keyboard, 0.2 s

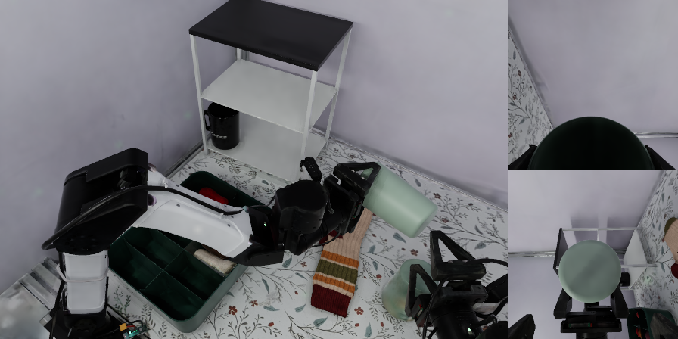R 268 522 298, -5 2 100, 0 100 -2, 94. L 204 519 444, 78 2 63, 2 -100 0, 81. Camera 755, 0 73 68, 100 0 0

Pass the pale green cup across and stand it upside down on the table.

L> x41
